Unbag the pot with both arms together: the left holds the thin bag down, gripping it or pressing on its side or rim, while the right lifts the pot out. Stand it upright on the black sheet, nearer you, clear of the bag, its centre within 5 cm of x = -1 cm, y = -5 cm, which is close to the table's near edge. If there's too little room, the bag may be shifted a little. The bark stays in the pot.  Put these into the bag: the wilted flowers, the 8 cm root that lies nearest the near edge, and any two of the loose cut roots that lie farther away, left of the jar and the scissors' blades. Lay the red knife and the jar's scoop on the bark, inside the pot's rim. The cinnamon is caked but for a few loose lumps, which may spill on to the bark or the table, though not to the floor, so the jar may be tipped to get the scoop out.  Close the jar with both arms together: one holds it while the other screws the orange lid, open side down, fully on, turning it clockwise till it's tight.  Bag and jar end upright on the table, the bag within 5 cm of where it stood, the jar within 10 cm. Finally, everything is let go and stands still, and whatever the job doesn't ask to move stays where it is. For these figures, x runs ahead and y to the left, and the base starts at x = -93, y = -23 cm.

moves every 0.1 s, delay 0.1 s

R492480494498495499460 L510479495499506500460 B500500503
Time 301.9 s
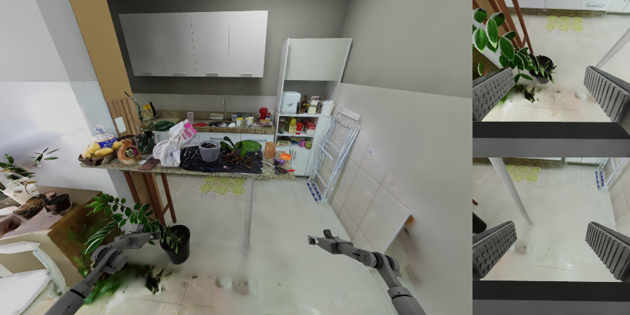C527 R609687389498569572600501503081e616630256 L392682391500567575600500501083e389629256 E500528

R482459488496489498460 L523460489498513501460
R480451487496487497460 L525450488499515501460
R481451487495488497468 L525451487499514501460e463488510
R481450488496488497488 L525451488499514501479e464487516
R481449489496487497500 L525452488498515502493
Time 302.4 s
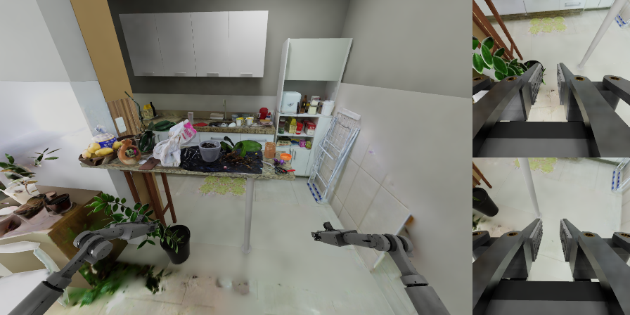C527 R600667382487576564597498522022e625627261 L403661386515569571598500479014e375625259 E500528

R482451487496487497500 L524450489499515502500
R482451491495486498500 L525449489499515501500
R491469492498493497500 L514470492499508501500
R490467494498493498500e605382546 L514469493499508501500
R491479490498495498500e589394537 L512480492498506500500
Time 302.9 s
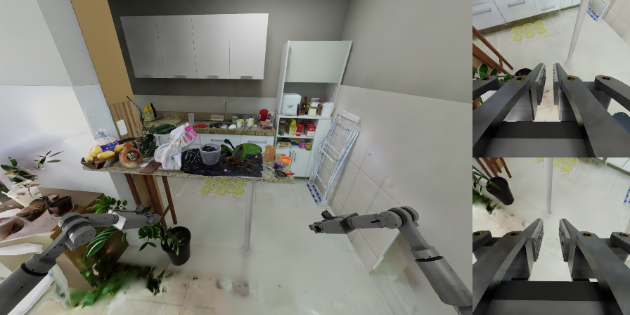C528 R588660377476580555591498541021e642622277 L411654381529571564590502457010e362628267 E500528

R500469487497492493500e566380550 L515468494500508500500
R488459482495489495500 L521459486498513501500
R488447488497486494500e523339577 L525447488499515501500
R492446486495486493500e502378548 L524449490499514502500
R490443492497488495500 L524449489499514502500
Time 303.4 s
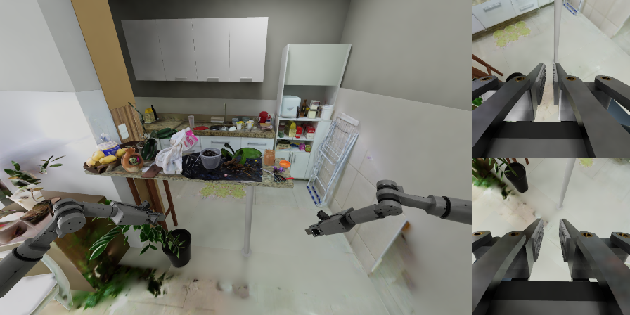C528 R581647368473586544582497557021e670562305 L421639377541573555579501439010e356618280 E500528

R482448489496488497500 L525447489499515501500
R482449488496488497500 L525448490499515501500
R480449488496488498500 L524447490500515501500
R481449488496488497500 L524447489500515501500
R480449488496488497500 L524448490500514501500
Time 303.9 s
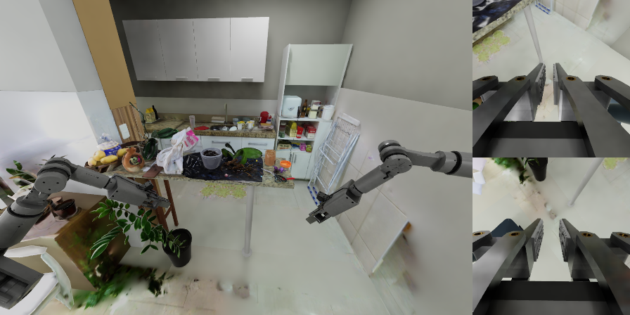C528 R572621360470591529567498575021e666538313 L434613371552576539559500419010e355604303 E500528

R480449488496488498500 L525448490499514501500
R487470493498493499500e491485507 L515469494500509500500
R495490500e497491501 L505489499
L501501498
L501501499
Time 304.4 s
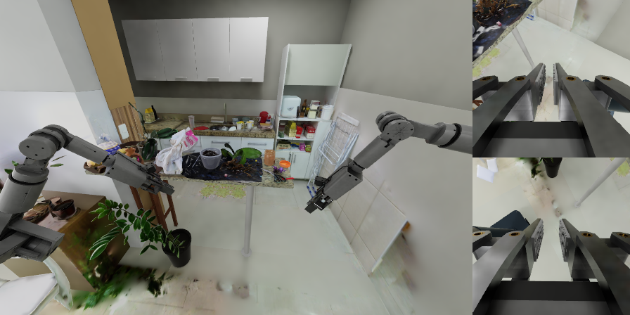C528 R566606357469593522556499583021e661531318 L441596368558576531547500411010e358592318 E500528

L501501499
L501501498
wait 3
B505500500
B510500501
B515500501
B517500501
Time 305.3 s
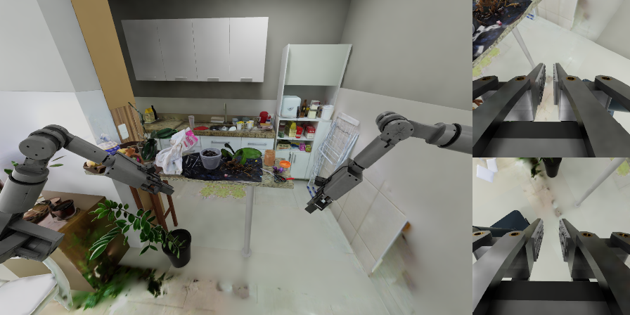C528 R564605358469593521556499583021e659531320 L439596369557576531547500412010e356592319 E500528

B518500501
B518500501
B518501502
B518501502
B518501502
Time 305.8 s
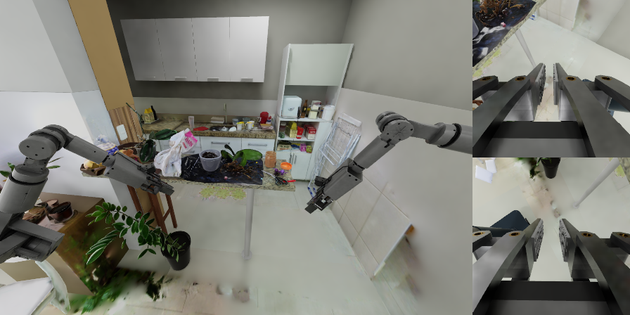C529 R566609355469593521556499583021e662534317 L442600366557576531547500412010e359595316 E500528

B518501502
B518501502
B518501502
B518501502
B518501502
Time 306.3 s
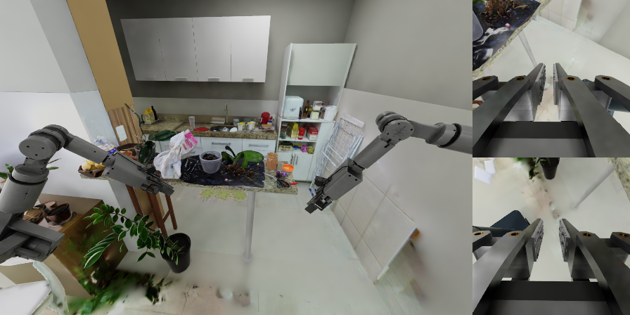C528 R566608357469593521555499583021e662533319 L441599368557576531547500412010e359594317 E500528

B519501502
B519501501
B519501501
B518501502
B518501502
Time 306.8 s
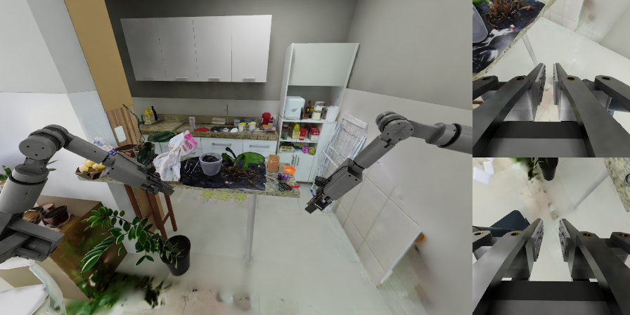C527 R566604355469593521556499583021e662530317 L441595366557576531547500412010e359591315 E500528

B518501502
B518501502
B518501502
B518501502
B518501502
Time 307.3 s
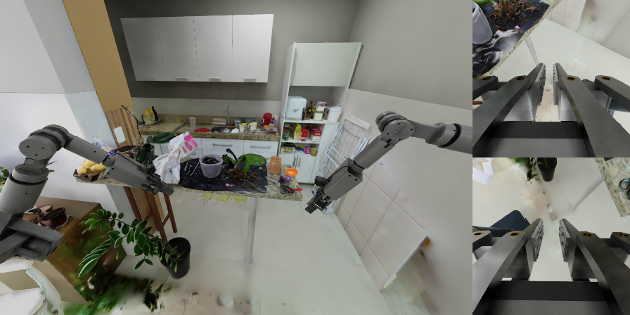C527 R565605358469593521556499583021e661531320 L441596369557576531547500412010e358592319 E500528

B518501501
B518501501
B518501502
B518501502
B518501502
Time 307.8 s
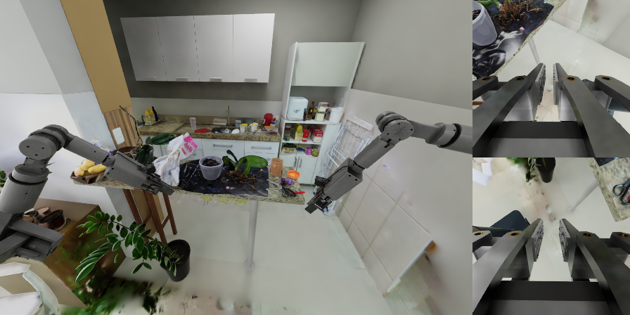C528 R566606359469593521556499583021e661531320 L441597369557576531547500412010e358592319 E500528

B519501502
B519501502
B519501502
B518501502
B518501502
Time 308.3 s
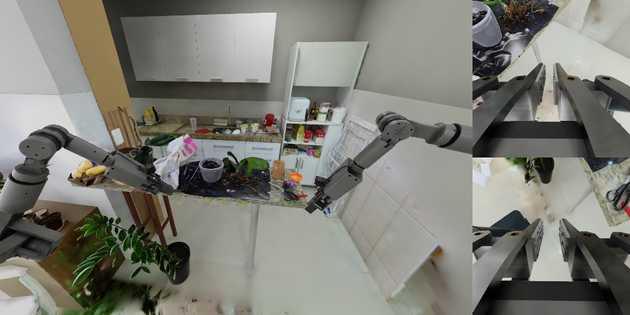C528 R567603356469593521556499583021e662529317 L442594367557576531547500412010e359590317 E500528

B518501502
B518501501
B518501501
B518501502
B518501502
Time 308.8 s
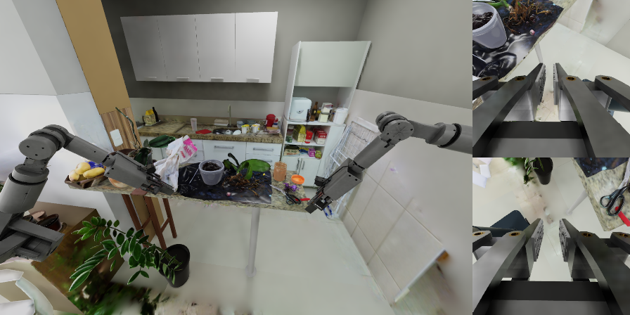C528 R566607356469593521555499584021e662532318 L441598366557576531548500412010e359593314 E500528

B518501502
B518501502
B518501502
B518501502
B519500502
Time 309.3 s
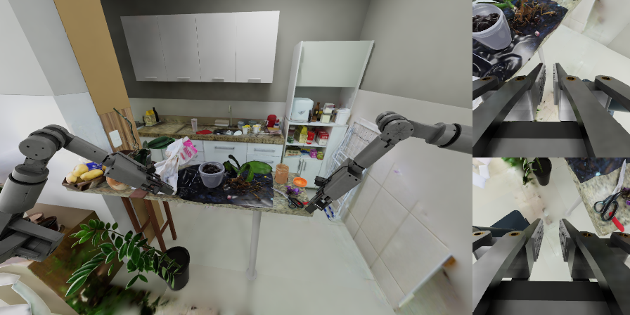C528 R566608357469593521556499583021e662533318 L441599367557576531547500412010e359594317 E500528

B519500502
B519501502
B518501502
B518501502
B518501501
